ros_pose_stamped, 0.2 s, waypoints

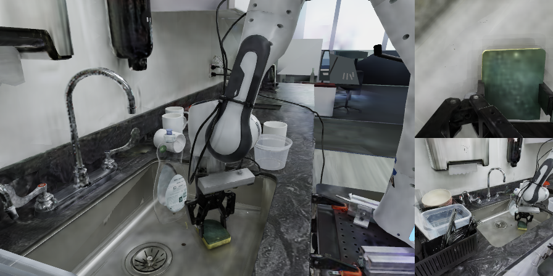R 452 78 16, -12 13 -98, 71 70 1, 57. Camera 263 647 487, 32 -89 -33, -94 -34 0
pose: {position: {x: 0.4520, y: 0.0779, z: 0.0164}, orientation: {x: -0.385, y: -0.918, z: -0.038, w: 0.082}}
gripper: {position: 0.0572}

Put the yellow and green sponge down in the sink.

pose: {position: {x: 0.4500, y: 0.0782, z: 0.0196}, orientation: {x: -0.390, y: -0.916, z: -0.036, w: 0.083}}
gripper: {position: 0.0171}
